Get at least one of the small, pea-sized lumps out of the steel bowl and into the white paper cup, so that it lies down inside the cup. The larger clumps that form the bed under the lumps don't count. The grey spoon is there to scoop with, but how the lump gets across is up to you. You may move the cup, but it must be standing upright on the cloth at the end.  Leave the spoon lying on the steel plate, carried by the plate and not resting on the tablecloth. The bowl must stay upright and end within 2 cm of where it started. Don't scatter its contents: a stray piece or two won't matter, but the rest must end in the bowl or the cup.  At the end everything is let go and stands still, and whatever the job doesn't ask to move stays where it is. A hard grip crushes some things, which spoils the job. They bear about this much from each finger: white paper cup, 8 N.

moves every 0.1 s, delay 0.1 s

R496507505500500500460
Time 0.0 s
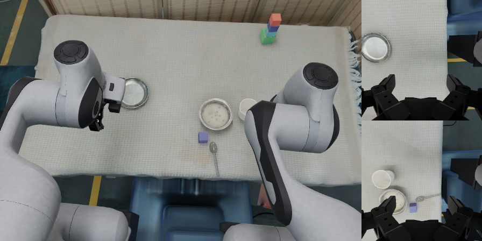C570 R567715321500600500490500400085e555632204 L441719335498600498488498401085e431631219

R491513509500501500460
R480530521500502500460
R469547530499503500460
R459565539498503501462
R453575543497503501472
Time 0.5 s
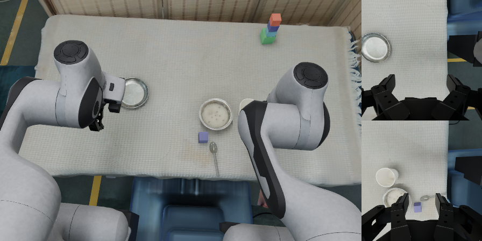C570 R563720327501600503489503401040e555630209 L441719335498600498488498401085e431631219

R451579546497504501482
R451579547496504501500
R452577547497505502500
R452574550497505502500
R456569548497505502500
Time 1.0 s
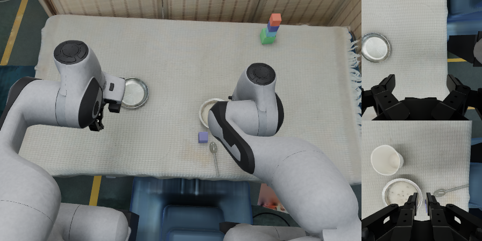C570 R547746342501600502486502401016e555624238 L441719335498600498488498401085e431631219

R459564545497505501500
R467555539498504500500
R473547533499503500500
R481534525
R486524518
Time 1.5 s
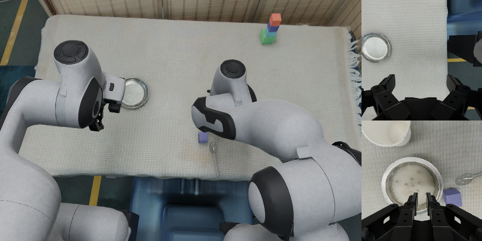C570 R534767355499600500481500402016e555628267 L441719335498600498488498401085e431631219

R492513511
R495507507
R497504504
R498503503
R498504502
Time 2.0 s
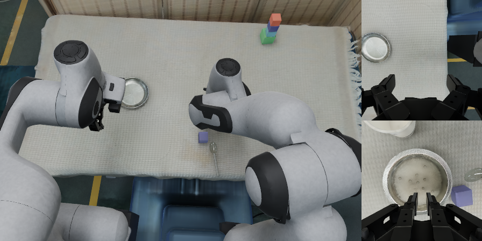C570 R532770358499600500481499402016e554631273 L441719335498600498488498401085e431631219

R498504502
R498504502
R498504502
R499503502
R500502502
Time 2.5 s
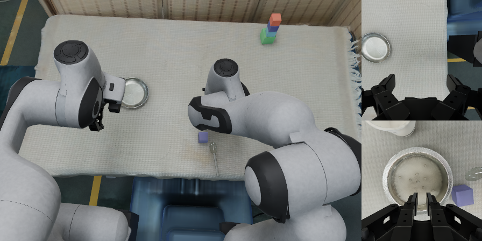C570 R532771358500600500481500402016e554631273 L441719335498600498488498401085e431631219

hold
hold
hold
hold
hold
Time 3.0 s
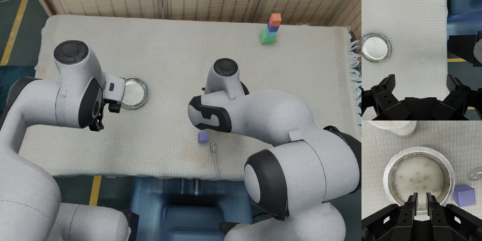C570 R532771359500600500480500402016e554632275 L441719335498600498488498401085e431631219

hold
R502505496
R505511494
R505517494
R504521494
R502520494
R501517495
R500511495
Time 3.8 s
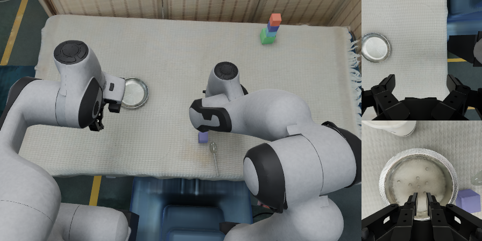C570 R533777358500600500481500402016e554633278 L441719335498600498488498401085e431631219

R500507496
R500504496
R501502497
R501502497
R501501497
